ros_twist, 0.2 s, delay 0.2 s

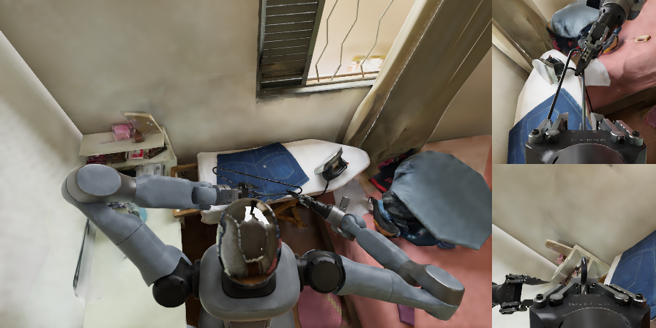R 374 -207 451, 58 81 -1, 45 -33 -83, 7. L 361 -77 481, 32 -72 -61, -87 3 -49, 34. Camera -152 16 1485, 55 -4 -83, -7 -100 0

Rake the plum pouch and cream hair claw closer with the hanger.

right_twist: {linear: {x: 0.000, y: 0.000, z: 0.000}, angular: {x: 0.00, y: 0.00, z: 0.00}}
right_gripper: {position: 0.000}
left_twist: {linear: {x: 0.005, y: -0.013, z: -0.021}, angular: {x: 0.00, y: 0.00, z: 0.00}}
left_gripper: {position: 0.035}
